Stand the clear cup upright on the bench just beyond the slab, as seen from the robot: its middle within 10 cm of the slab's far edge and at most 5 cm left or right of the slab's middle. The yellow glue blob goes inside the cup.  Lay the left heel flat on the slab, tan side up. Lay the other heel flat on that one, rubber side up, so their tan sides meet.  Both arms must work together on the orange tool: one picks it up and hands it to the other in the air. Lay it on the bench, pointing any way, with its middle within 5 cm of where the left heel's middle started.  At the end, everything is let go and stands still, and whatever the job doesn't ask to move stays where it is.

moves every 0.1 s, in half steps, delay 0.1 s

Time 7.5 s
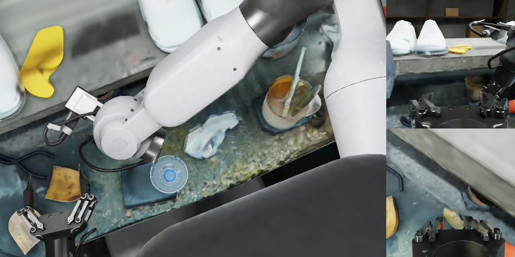C578 R452750303471594521549496587036e540635329 L436718277480527594598497521088e461661123

R512476492
R505484498
R499490502
R498492505
R496492505
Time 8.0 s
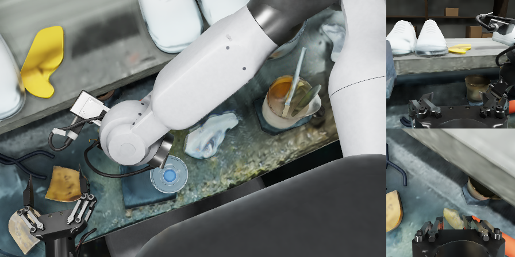C578 R455747301471594520548496587036e542634330 L436718277480527594598497521088e461661123

R495492507
R495492507
R498496504
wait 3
R504496495500496500490e502490501
R519486476502488501490e502466501
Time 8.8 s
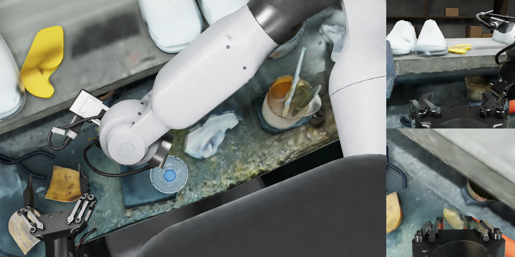C578 R454746301471593521548496587036e542632330 L436718277480527594598497521088e461661123

R547476453504478502490e503436499
R574470430504470502490e504412495
R601466420503468499490e507398490
R617466416499468497490e509398484
R618468420495474496490e511406481
